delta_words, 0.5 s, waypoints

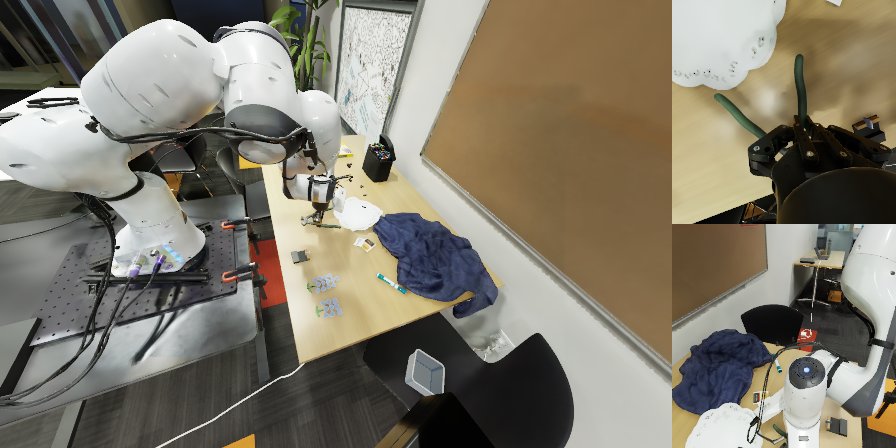R -7 707 661, 0 100 -1, -16 -1 -99, 15. Camera 754, 7 73 68, 99 -10 0

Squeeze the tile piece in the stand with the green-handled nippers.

R right 34 up 11 near 88 ccw 3 close 15
